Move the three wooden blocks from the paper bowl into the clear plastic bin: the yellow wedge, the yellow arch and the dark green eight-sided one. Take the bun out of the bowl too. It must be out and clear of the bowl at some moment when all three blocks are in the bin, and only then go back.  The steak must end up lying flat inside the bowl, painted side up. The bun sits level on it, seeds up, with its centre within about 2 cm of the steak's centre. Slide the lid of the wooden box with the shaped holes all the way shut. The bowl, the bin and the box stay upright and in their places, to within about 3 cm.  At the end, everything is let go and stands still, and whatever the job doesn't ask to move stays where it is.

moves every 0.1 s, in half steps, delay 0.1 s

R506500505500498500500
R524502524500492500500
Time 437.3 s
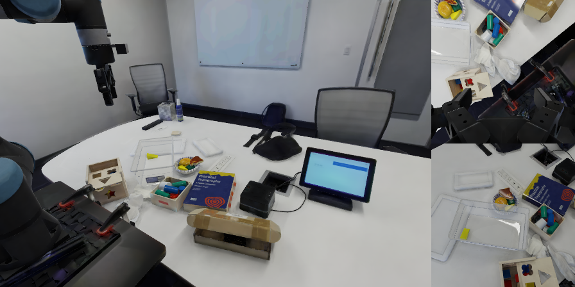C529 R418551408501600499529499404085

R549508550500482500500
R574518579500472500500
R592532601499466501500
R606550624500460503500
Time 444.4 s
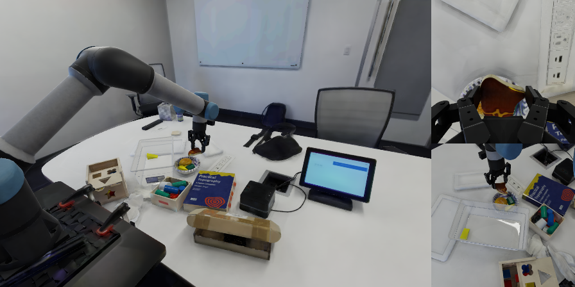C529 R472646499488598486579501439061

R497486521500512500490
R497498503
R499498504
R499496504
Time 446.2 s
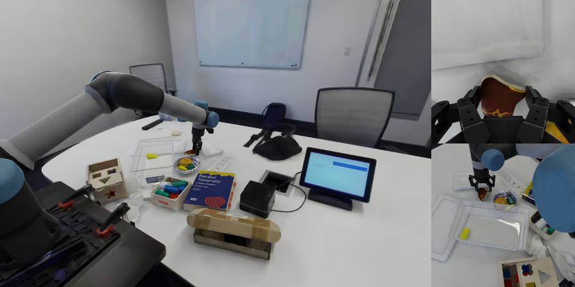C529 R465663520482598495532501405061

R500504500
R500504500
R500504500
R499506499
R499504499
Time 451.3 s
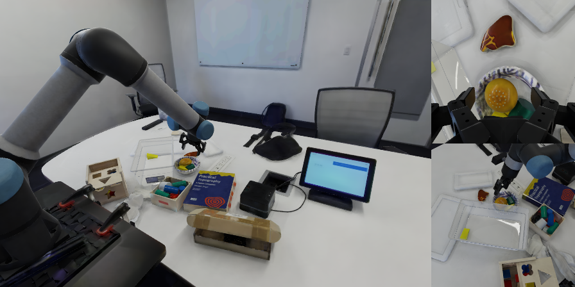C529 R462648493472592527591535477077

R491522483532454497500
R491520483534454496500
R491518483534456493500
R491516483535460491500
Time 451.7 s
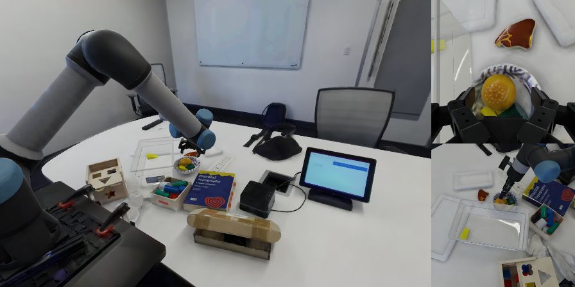C529 R461650490465586537593533512077

R492514485535462491500
R494512486532464492500
R492510488531466490500
R492510488529470489500
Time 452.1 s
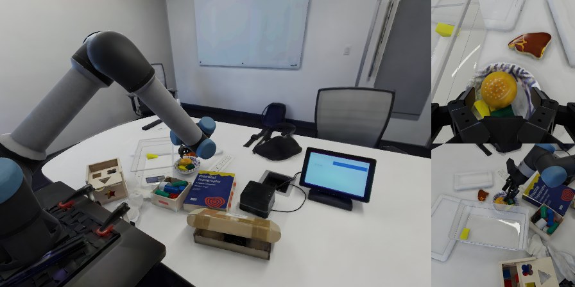C529 R460651488460579546589522540077

R492508488529474489500
R495508487525478490500
R495506490521482492500
R497506492517486494500
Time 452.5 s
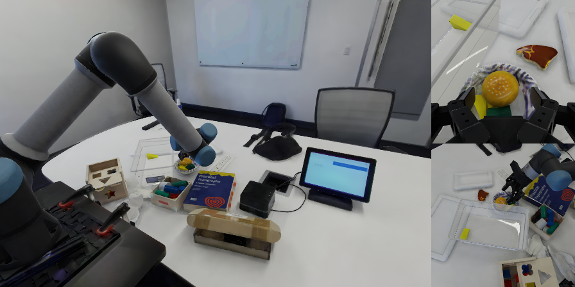C529 R459651486457573553582507557077

R495506493513490495500
R497508494508494497500
R496508496
R497508497
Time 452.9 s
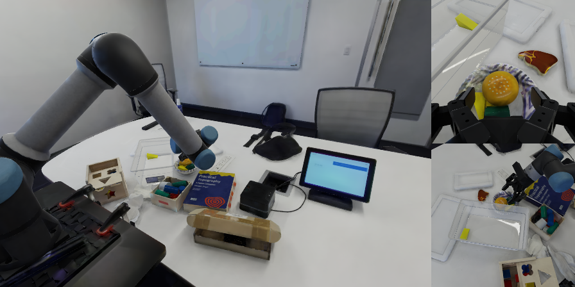C529 R459651486456571556579500562077

R496508499
R496508499
R496508499
R499504499
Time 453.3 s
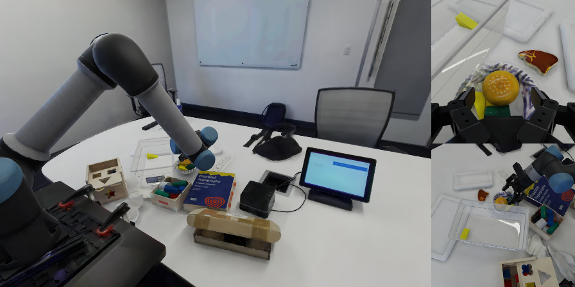C529 R459651486456571556579500562077

hold
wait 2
R493510505
R488518510503502503500
R484526515506504505500
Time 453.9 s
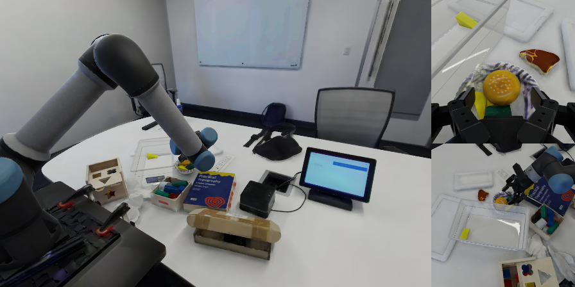C529 R458653486456570556579500562077

R485520513506504505500
R486518512
R486514512
R489514512
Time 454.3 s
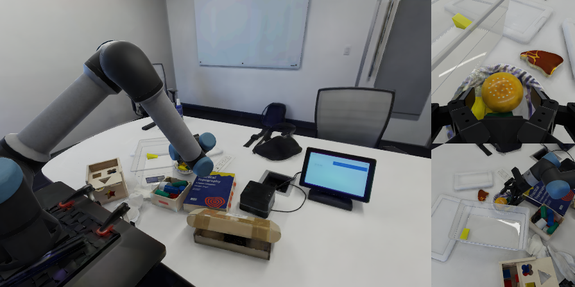C529 R456656488456568559580500560077

R491510510
R493508507
R493506507
R495506509
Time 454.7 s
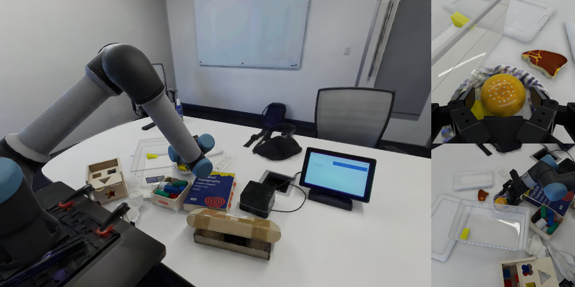C529 R455658489456568559580500560077

R495504509
R495504506
R496502504
R497500503500498500460
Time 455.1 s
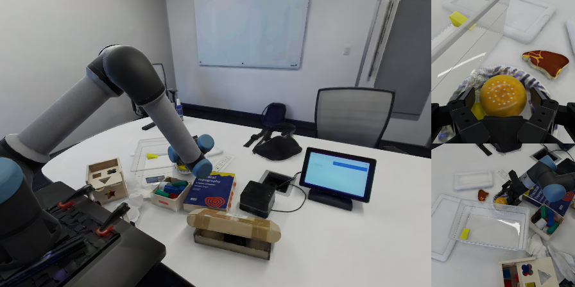C529 R454659490456568559580500560077

R499500501500498500460
R499500501500500500460
R499498501500500500460
R499498501500500500460
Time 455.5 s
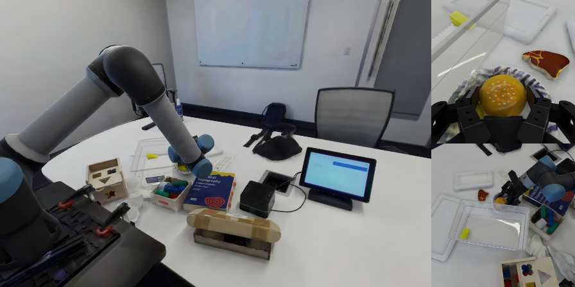C529 R454659490456568559580500560064

R499500501500498500460
hold
hold
hold
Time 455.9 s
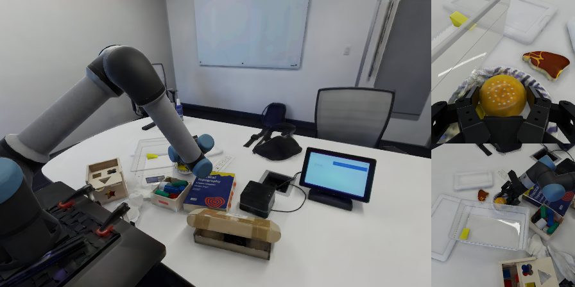C529 R454659491455568558579500561064

hold
R512482484
R524464471
R557440468
R580430475
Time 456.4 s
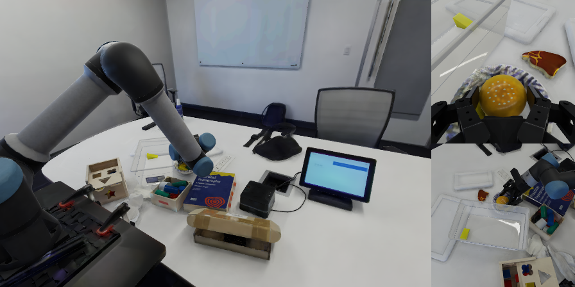C529 R456655488455568558579500561064

R601424490
R605426498
R571452503
R533478500
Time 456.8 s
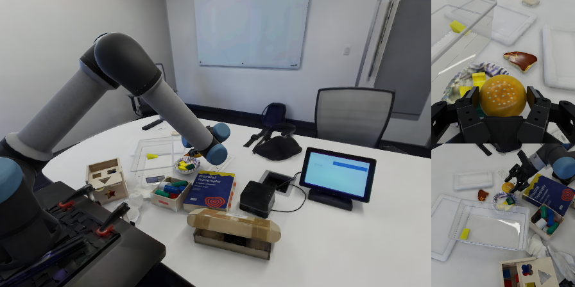C529 R472643486455568558579501561064

R506496500
R506496500
R506496500
R504496498
R504498498
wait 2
R512510508
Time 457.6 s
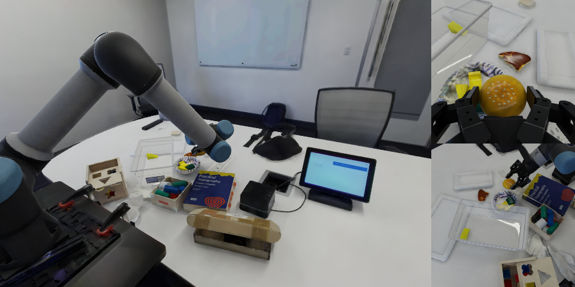C529 R475642486455568558579500561064

R538542532
R565582559
R575612575
R562614568
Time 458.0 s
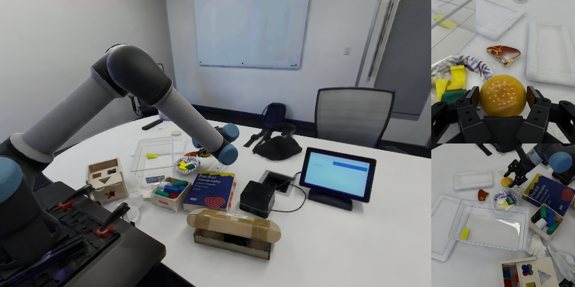C529 R483650493456568558579499561064

R537588548
R512548522
R499516507
R493506502
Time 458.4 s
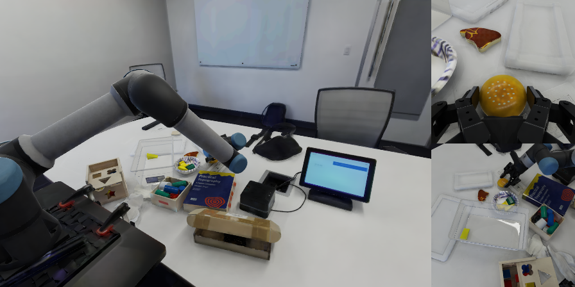C529 R491663500456568558579500561064

R493506502
R493506502
R493506502
R496504502
R497504500
hold
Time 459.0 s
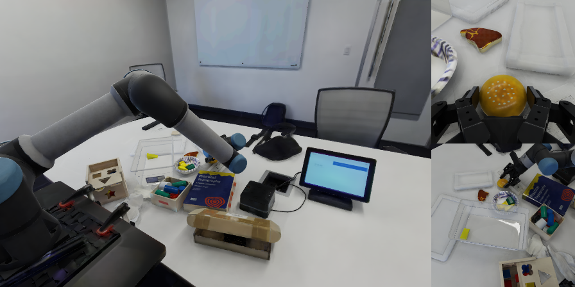C529 R490664500455568558579500561064

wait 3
R496504504
R495510509
R493510510
R495508509
R497504506
R499504504
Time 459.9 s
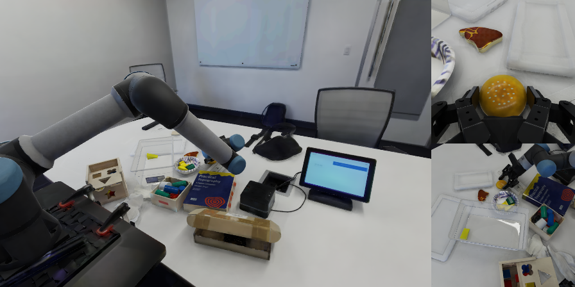C529 R488666502455568558579500561064

R500502503500500500519
R500500503500500500519
R501498501500502500519
R501496501500502500514
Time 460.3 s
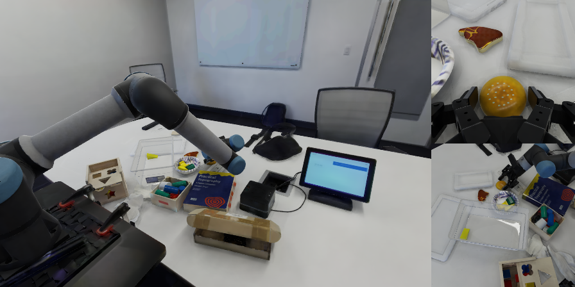C529 R488666502455568558579501561075

R512480484
R523462469
R508442453488498489474
R486434447475498480474
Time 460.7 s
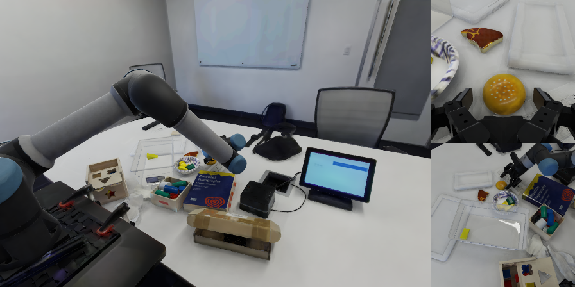C529 R490663499455568558580501561083

R457432447465498473474
R443438453463498472490
R432442456466498472500
R433440458466498472500
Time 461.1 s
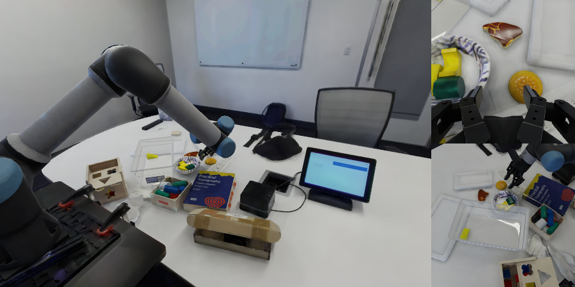C529 R481653490466585541579502562057

R458460472478500483500
R485478489491500492500
R503494500
R503496500
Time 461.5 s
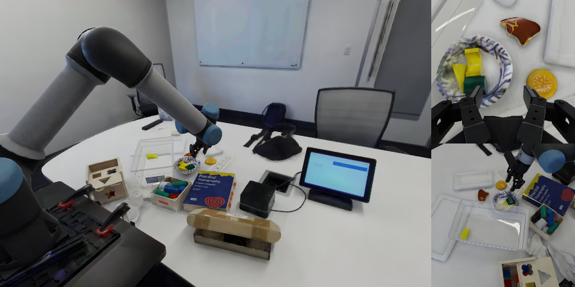C529 R474647485474592530578502562057

R503496500
R503496500
R501496499
hold
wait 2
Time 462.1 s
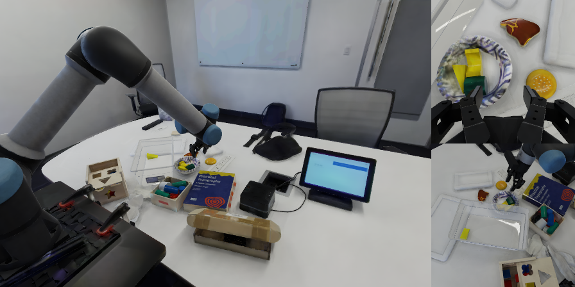C529 R474647485474592531578501562057

R493502496494500497500
R474508487483498489500
R451514474471498481500
R439512463465496473500
R443506461468498473500
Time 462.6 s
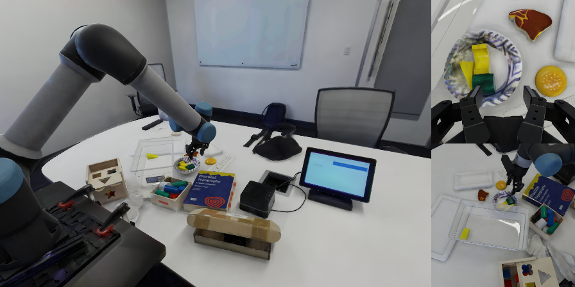C529 R469648482482596519578503563057

R461502472477498481500
R478500488490500491500
R491500498
R496500502
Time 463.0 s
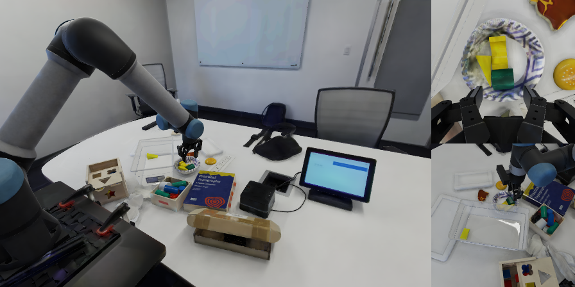C529 R463649477492600506578502563057

hold
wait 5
R497512503497494500500
R495522506494490497500
R495532509493488496500
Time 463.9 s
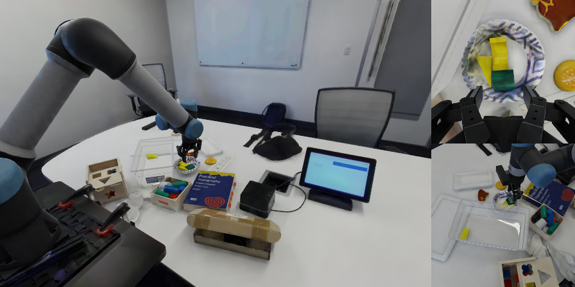C529 R463649478493600505577502564057

R496532507496488496500
R497530506497492497500
R497526503
R499522501
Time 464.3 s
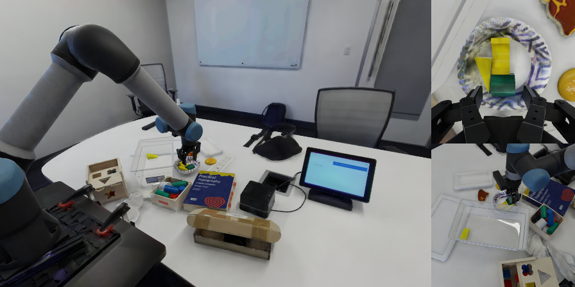C529 R462654479495600502572503569057

R500518500
R500516500
R500516500
R500514500
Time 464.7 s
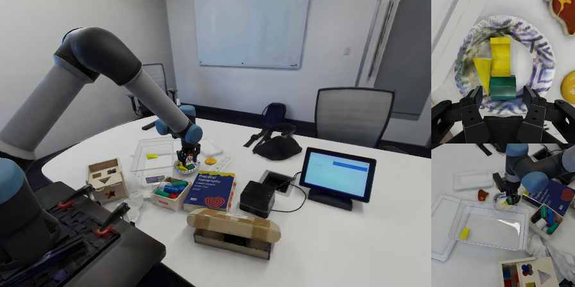C529 R462657479495600502572503569057

R500512500
R500510500
R500510500
R500506500500500500460
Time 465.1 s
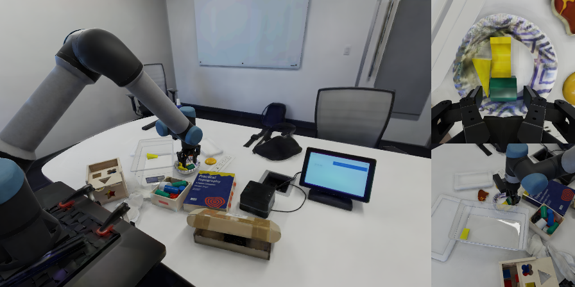C529 R462658479495600502572503569057

R501506501500500500460
R500504500500500500460
R500504500500500500460
R499504499499500501463
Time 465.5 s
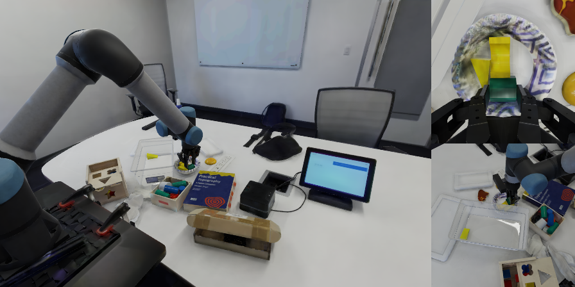C529 R462658479495600502572502569037

R499504499499500501463
R499504499499500501463
R499504499
R499504499
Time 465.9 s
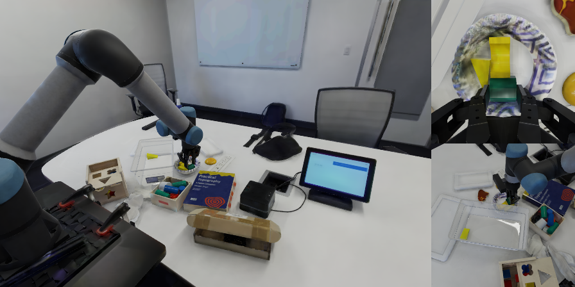C529 R462658479495600502572503569037

R499504499
R499504499
R499478499
R501452499
R500418497500484500490
R500402497500468500490
R483392495503456500490
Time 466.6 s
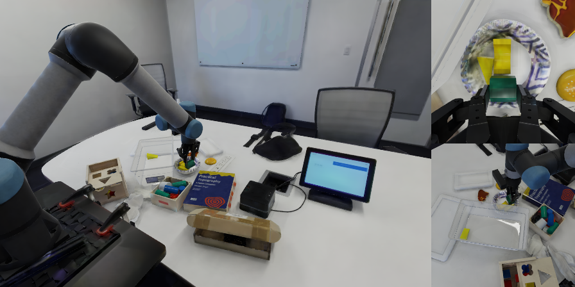C529 R462649479494600501569503573037

R469394496503456500490
R445404495501456499490
R432414495500456500490
R418428492500456500490
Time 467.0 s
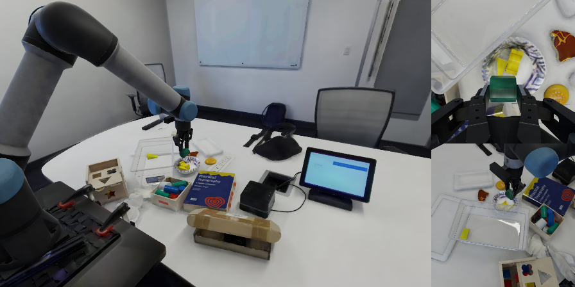C529 R455632478494600500546503589037

R412432493500456500490
R409436493501456499490
R409436493501456499490
R443458494501472499490
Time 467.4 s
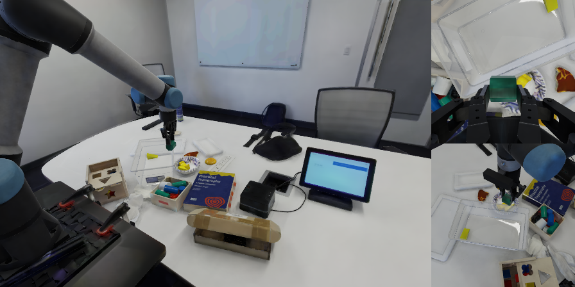C529 R439620476494600498520503598037

R476478497500488500490
R501494499
R500496500
R501496501
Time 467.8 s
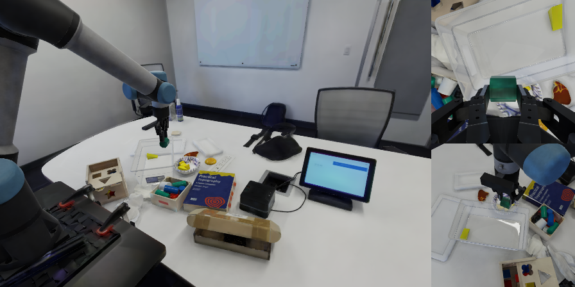C529 R434617476494600497511503599037

R503496500
R503496500
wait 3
R497522503500494500490
R487582505500480500490
R472652501500462500490
R457696493500450500490
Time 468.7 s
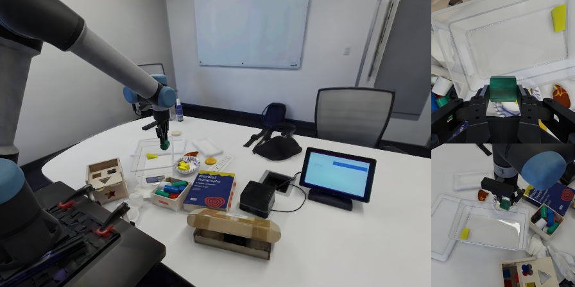C529 R433625477495600498504502600037

R451688482500452500490
R460636482499466501490
R477566487497484500490
R491522495
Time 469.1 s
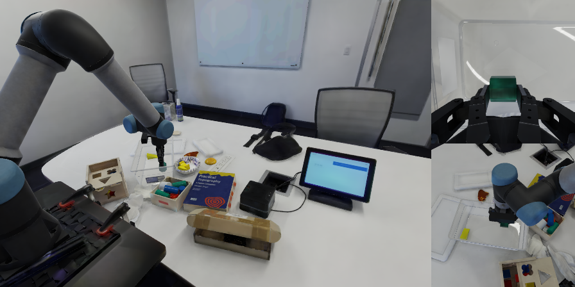C529 R426653475495600497478502598037

R496506496
R496506496
R497506497
R496504499
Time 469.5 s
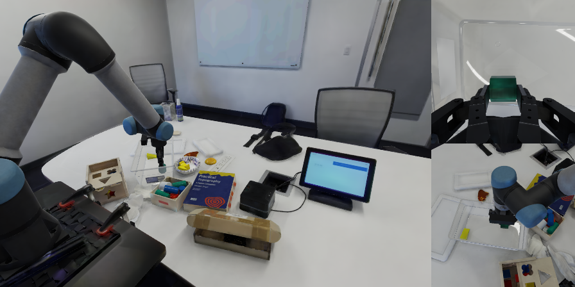C529 R426654474496600496477503597037

R497504500
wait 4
R499508499
R499514499
R499516499
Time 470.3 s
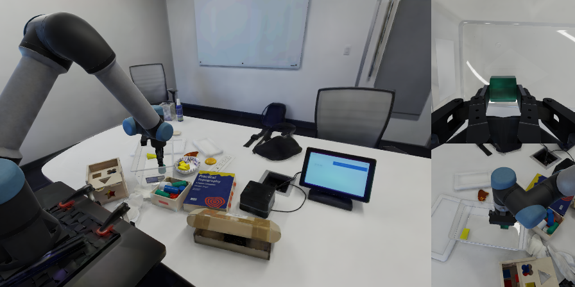C529 R425655474496600496477503597037

R500514500
R500510500
R500508500
R500502500501500501517
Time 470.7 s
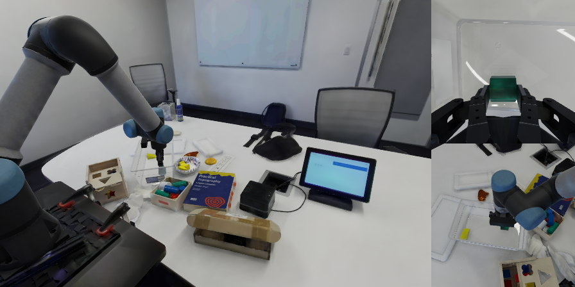C529 R425658474495600496477503597037

R500502500500500500517
R500500500500500500517
R501498501500500500512
R501472501
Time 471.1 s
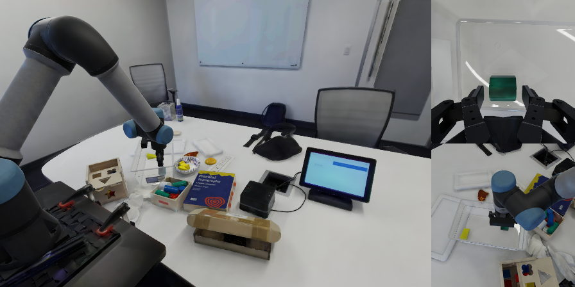C529 R425658474496600496477503597053

R503448503
R510408504502512510481
R516388504504524520481
R538376503505534527481
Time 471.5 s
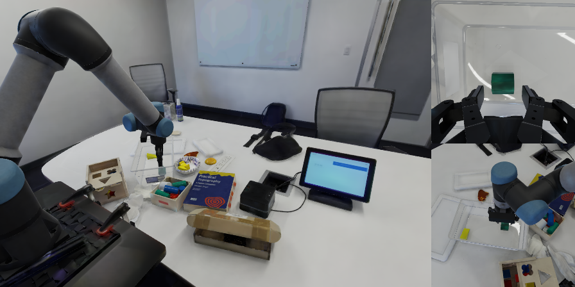C529 R426648474491600496481502598046

R557384500505536527500
R583400498505536527500
R596410496504536525500
R606420494504534525500
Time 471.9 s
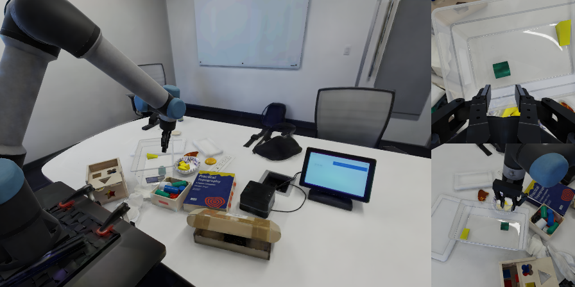C529 R436629474474597503503498600034

R607422492504534525500
R569452496504522517500
R531478499502510507500
hold
